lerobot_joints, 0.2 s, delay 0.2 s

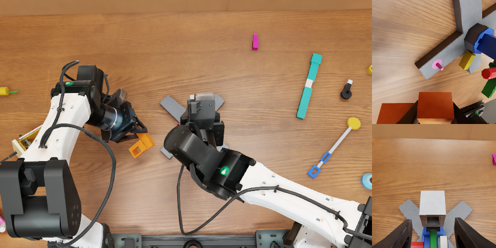R joints 56 84 55 -17 43 36, 306 0 205, 87 6 -50, 7 -100 -1, 40. L joints 0 98 67 -62 36 -19, 287 149 119, -4 -59 -80, 35 -76 54, 23. Camera 21 36 913, 34 -1 -94, -2 -100 0
{"right_j1.pos": 56.5, "right_j2.pos": 83.9, "right_j3.pos": 55.2, "right_j4.pos": -17.0, "right_j5.pos": 43.4, "right_j6.pos": 36.2, "right_grip.pos": 42, "left_j1.pos": 0.2, "left_j2.pos": 97.8, "left_j3.pos": 66.6, "left_j4.pos": -61.6, "left_j5.pos": 36.3, "left_j6.pos": -18.9, "left_grip.pos": 24}

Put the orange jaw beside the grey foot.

{"right_j1.pos": 56.5, "right_j2.pos": 83.9, "right_j3.pos": 55.2, "right_j4.pos": -17.0, "right_j5.pos": 43.4, "right_j6.pos": 36.2, "right_grip.pos": 42, "left_j1.pos": -3.1, "left_j2.pos": 104.3, "left_j3.pos": 73.9, "left_j4.pos": -58.5, "left_j5.pos": 41.0, "left_j6.pos": -2.2, "left_grip.pos": 0}
